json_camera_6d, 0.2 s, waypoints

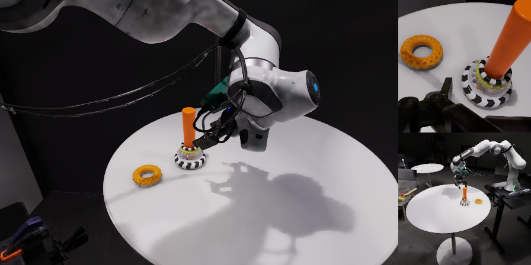R 12 9 754, -60 27 75, 55 -55 63, 88. Camera 521, -2 -87 -49
{"arm": {"position": [0.012, 0.009, 0.754], "rotation": [-0.583, -0.793, -0.179, 0.548, -0.546, 0.634], "gripper": 0.088}}

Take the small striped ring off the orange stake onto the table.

{"arm": {"position": [0.018, 0.019, 0.778], "rotation": [-0.450, -0.874, -0.182, 0.640, -0.457, 0.618], "gripper": 0.088}}
